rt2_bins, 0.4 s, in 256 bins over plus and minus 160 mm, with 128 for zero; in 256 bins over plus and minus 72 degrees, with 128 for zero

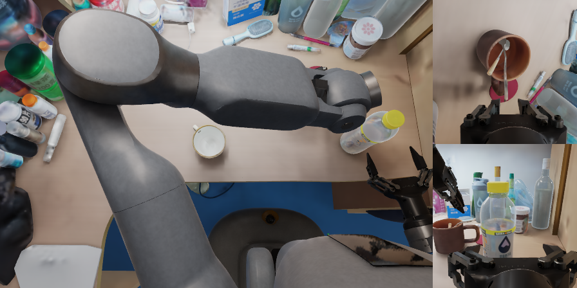R 308 -211 132, 96 14 -24, 15 -99 2, 103. L 474 -45 148, 49 -19 -85, 84 36 40, 31. Camera 152 195 855, 23 2 -97, 1 -100 -2

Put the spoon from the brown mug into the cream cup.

0 128 128 128 128 128 128 0 142 123 98 128 128 127 181
